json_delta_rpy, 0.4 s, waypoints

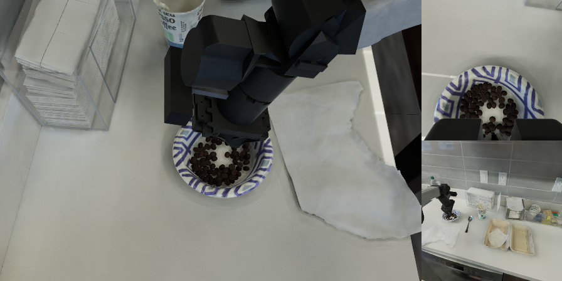R 524 128 51, 37 6 -93, 13 -99 -1, 5. Camera 549 377 544, 3 -45 -89, -100 -8 1

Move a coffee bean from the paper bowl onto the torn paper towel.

{"arm": {"position": {"x": -35.7, "y": -3.2, "z": 56.2}, "rotation": {"roll": 0.3, "pitch": -2.2, "yaw": 0.0}, "grip": 0.00}}
